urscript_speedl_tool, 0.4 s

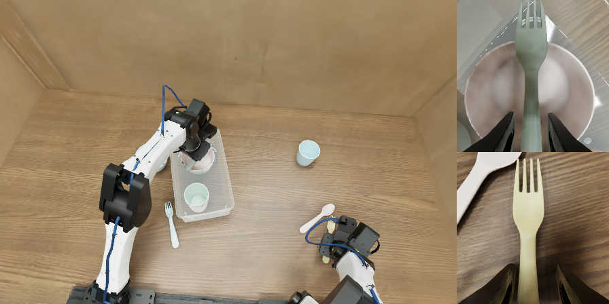R 358 911 170, 14 92 37, 94 -1 -33, 35. L -89 837 452, 9 99 14, 83 1 -56, 27. Camera 924, 2 88 48, 100 -2 0

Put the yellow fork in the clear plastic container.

speedl(in_tool([0.007, 0.002, -0.003, 0.00, 0.01, 0.01]), a=5) # right
rq_move(255) # right
speedl(in_tool([-0.019, 0.013, -0.127, 0.01, 0.11, -0.19]), a=5) # left
rq_move(179) # left
